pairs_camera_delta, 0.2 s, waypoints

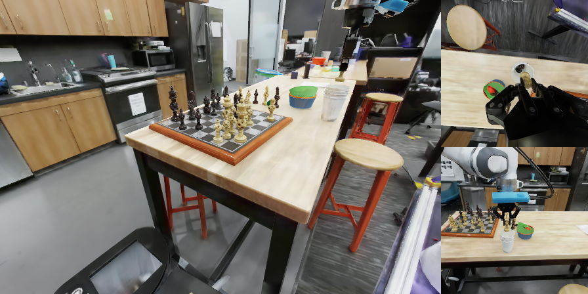R 418 -272 643, 1 87 48, -50 43 -76, 25. Camera 273, -2 -87 -49

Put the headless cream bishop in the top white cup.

position x=+1 y=-1 z=+3 rotation rx=+0.2 ry=-0.1 rz=-0.4 grip=-25
